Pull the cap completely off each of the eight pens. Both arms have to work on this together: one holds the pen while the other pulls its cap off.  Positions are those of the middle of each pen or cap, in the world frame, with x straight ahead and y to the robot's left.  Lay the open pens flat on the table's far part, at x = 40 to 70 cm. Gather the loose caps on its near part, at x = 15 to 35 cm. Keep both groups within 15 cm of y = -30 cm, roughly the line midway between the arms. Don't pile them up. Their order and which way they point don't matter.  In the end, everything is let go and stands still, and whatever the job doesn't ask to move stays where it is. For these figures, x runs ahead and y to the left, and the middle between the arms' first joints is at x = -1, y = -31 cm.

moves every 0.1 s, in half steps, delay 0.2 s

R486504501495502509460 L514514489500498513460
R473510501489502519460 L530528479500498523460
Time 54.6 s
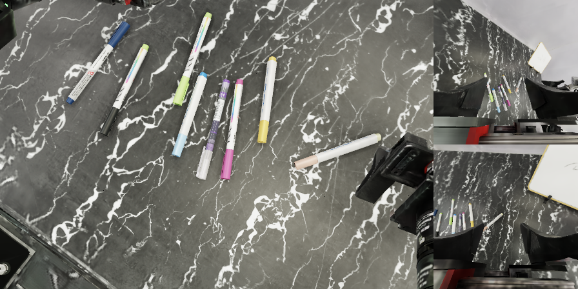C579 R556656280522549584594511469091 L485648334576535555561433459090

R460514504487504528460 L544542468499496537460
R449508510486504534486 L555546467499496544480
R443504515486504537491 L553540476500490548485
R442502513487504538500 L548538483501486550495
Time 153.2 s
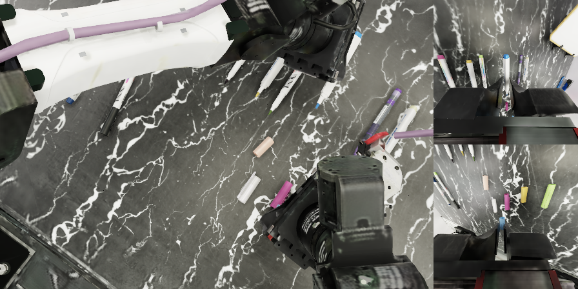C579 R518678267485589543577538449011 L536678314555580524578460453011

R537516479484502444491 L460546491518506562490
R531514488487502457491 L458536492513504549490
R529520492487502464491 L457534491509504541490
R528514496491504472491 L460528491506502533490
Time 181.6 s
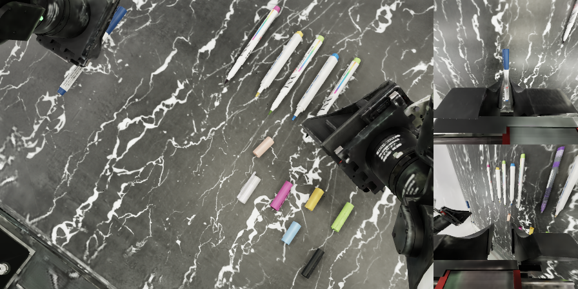C579 R532667292472570566565564460039 L457676321524590536585498447009

L588474443481494472492
L593478447481494472492
L598480450482494471492
L602480455482494468492
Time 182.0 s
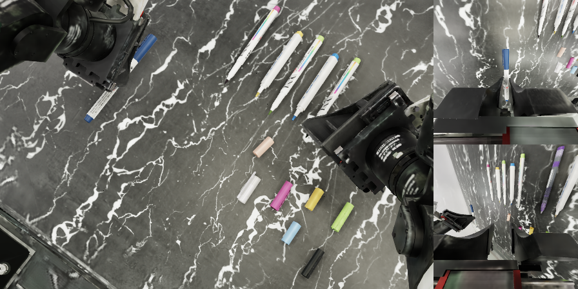C579 R532667292472570566565564460039 L468675310533591525583485446009

L603476457484492467492
L606474457484492467492
L607476454484494467492
L607478454481494466492
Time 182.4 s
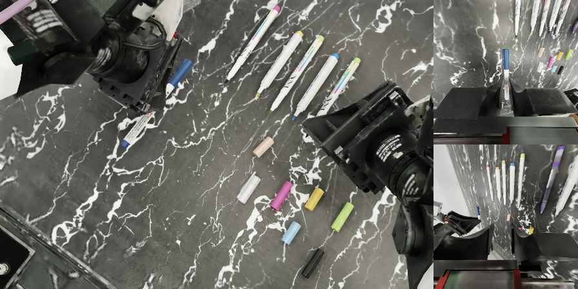C579 R532667292472570566565564460039 L480676302542589518581472448009

L608476456483494465492
L606474457483494465492
L607474454481494466492
L605472453481496466492
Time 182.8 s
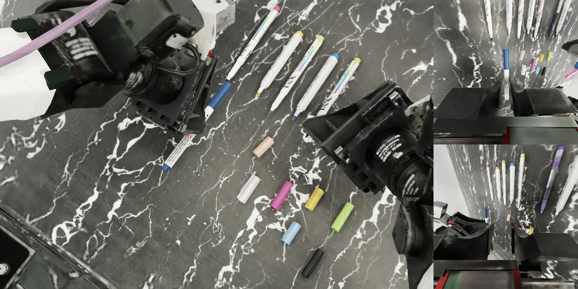C579 R532667292472570566565564460039 L493677295551585512578460451009

L588472463485496471492
L585468469486496473492
L579464474489496473492
L571464477490496475492
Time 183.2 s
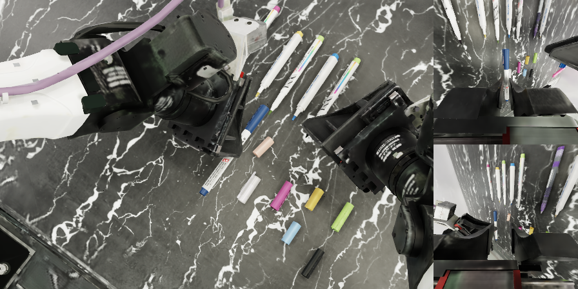C579 R532667292472570566565564460039 L504679288559580506574449455009

R494508505 L564462480491498476492
R489516509 L556460487493498478492
R484520512 L551462490494498482492
R486518514 L545464490495498484492
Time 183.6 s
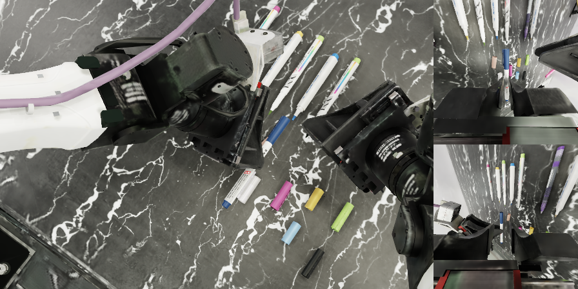C579 R532668292472570566565564459039 L510679285564577504571443458009

R486508514 L539464492496500485492
R484504515 L533464494497500487492
R481504515 L529464498497500487492
R481510515 L526466497499500488492
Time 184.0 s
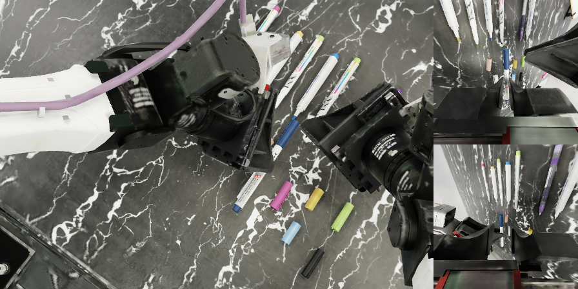C579 R531671293473571564565563457039 L513679284566575503569440460009

R480512516 L526466497499500488492
R483508514 L523468497497500490492
R486504511 L522470498498502491492
R489498509 L516478498499502493492
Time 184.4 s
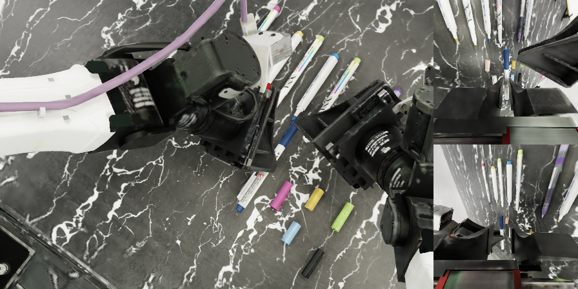C579 R530673294473571565565563458039 L514678284567574503569439460009

R489496509 L509488498
R488496507
R489498506
R489498506
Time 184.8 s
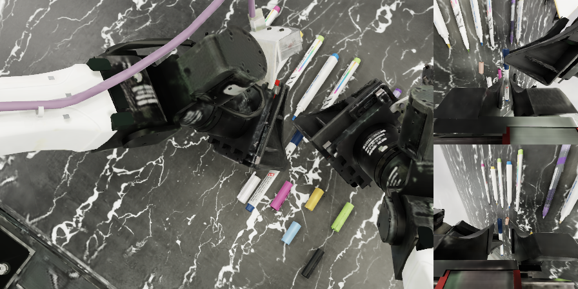C579 R530673295473571565565563458039 L517675284570571502566436460009

R494500502
hold
R500504497
R501504494
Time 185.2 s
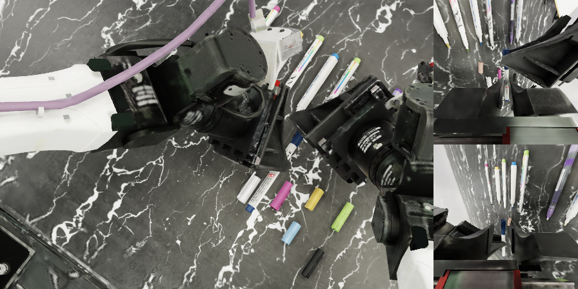C579 R528672296472570566565564460039 L517674283570571502566436460009

R501506494
R501506494
R501506494
R501506494
R499504496
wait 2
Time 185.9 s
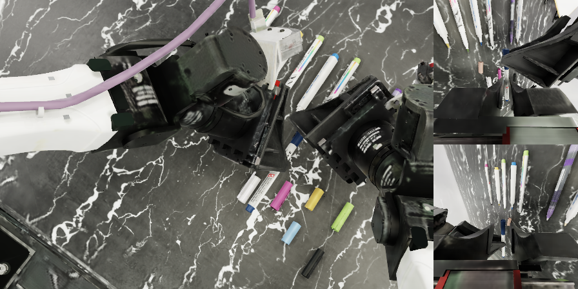C579 R528673296472570566565564460039 L517674283570571502566436460009

hold
R494506489
R487512480
R488510481
R491492495
R498476507507500499462
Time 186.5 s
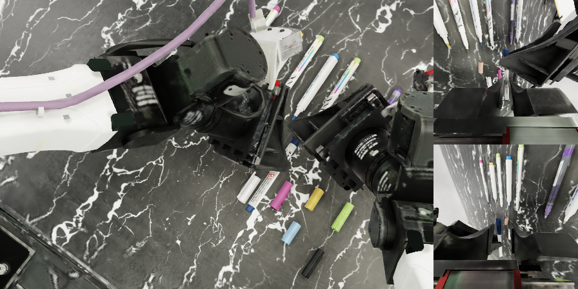C579 R528675294472571565565563458039 L517674283570571502566436460009

R502474509507502499462
R507478505506502498474
R510486500502502496491
R510488500502502496491
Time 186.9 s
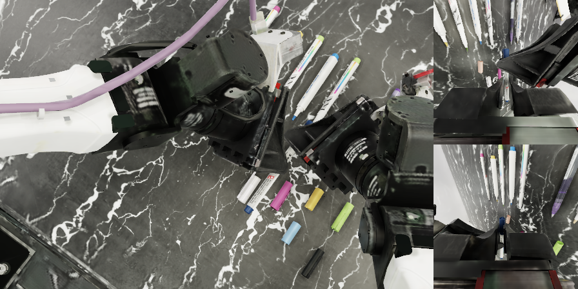C579 R525676293470570565564565459011 L517675283570572502566436460009

R509488498502502496491
R523486520508508494491 L485498481494506505492
R536488543513512490491 L472498464489510509492
R546490558517516489491 L458500447484514512492
R558490577522520485491 L447500432481518515492
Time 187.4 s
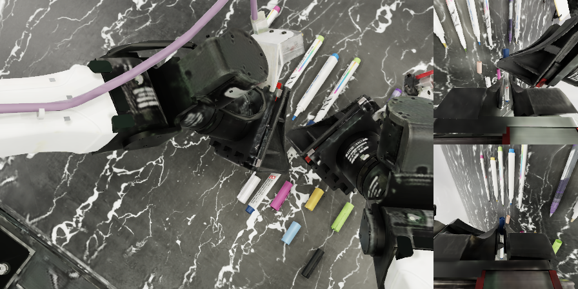C579 R525675293472570565565564459010 L517674283571571501565436460009

R565492586523522484491 L436500423478520517492
R573496595525524483491 L432504411476522519492
R550502547513514484491 L453510450489514521492
R519502498500502484491 L473516498500506523492
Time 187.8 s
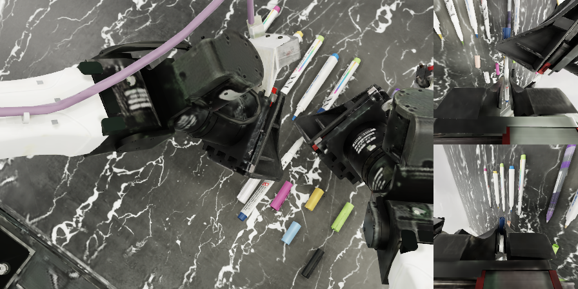C579 R528674297477569569565564458010 L515672280570572498565436460009

R502498458492496483491 L494516541511498527492
R493496427485492481491 L511510565521496527492
R488492417484492480491 L513516574524494527492
R485490413483490478491 L505526575526494530492
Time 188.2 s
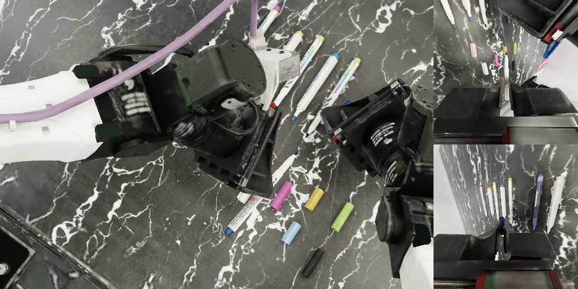C579 R537675298489570571567558453010 L513670276564576493567439458009

R485498410480490478491 L504530573526494533492
R485510407477490480491 L509528572525494531492
R480514404474492480491 L520530568528494532492
R473514404473492478491 L526532561528494532492
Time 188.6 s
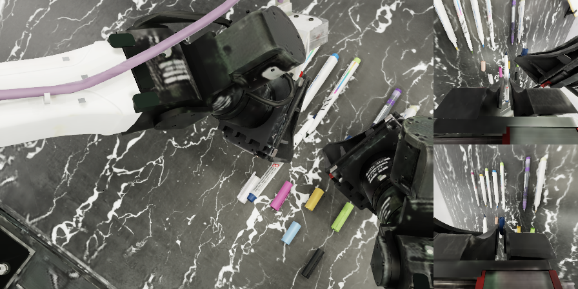C579 R536671286495576565573547451010 L519669287558581505573450453009

R468516408474492480491 L531534552528496532492
R456518412473492478491 L535536544528496532492
R450524414473496478491 L539536533529496533492
R447526420473498478491 L538536526528498532492
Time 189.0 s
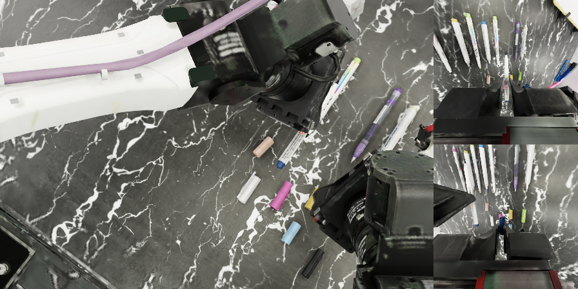C579 R533671274501582558578535449010 L526670296552584516578461451009

R444530419471500480491 L541540526529498533492
R448528421471504480491 L538546531530496535492
R455526431475506481491 L528544532529496533492
R466538440476508483491 L511558524527496535492
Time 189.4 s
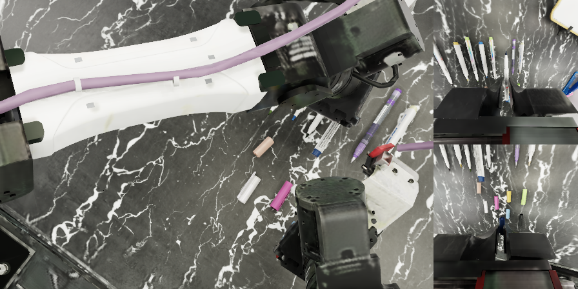C579 R524672263507587549585521451010 L537672300546585527581473448009

R477546455479510483491 L494566518524496534492
R484552467480510485491 L490566516525498531492
R490548475483508488491 L484554512518498526492
R496550482484508490491 L479548509515500522492
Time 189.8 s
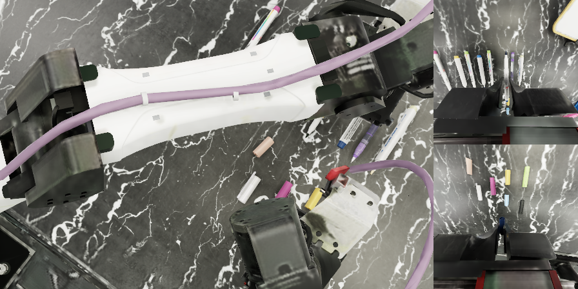C579 R516674254515590540586508450010 L546677304537584539584488447009

R500546487488506491491 L479540509511500517492
R500548490489506493491 L479538509510500515492
R497548490489504493491 L482542506510500515492
R497544492491502495491 L482546504510500515492
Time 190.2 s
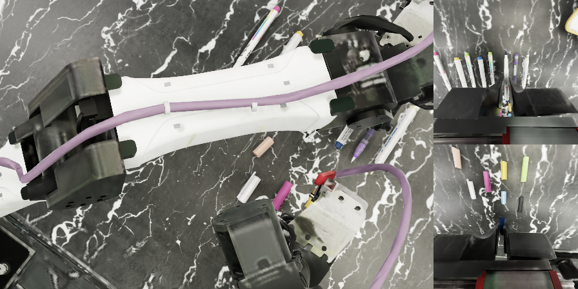C579 R516679253520591536585502448010 L546682305533584543584495447009

R495544497495502497491 L482552504508500514492
R495544497 L483556501506500513492
R495544497 L481558502506500513492
R495540497 L484550502506500513492
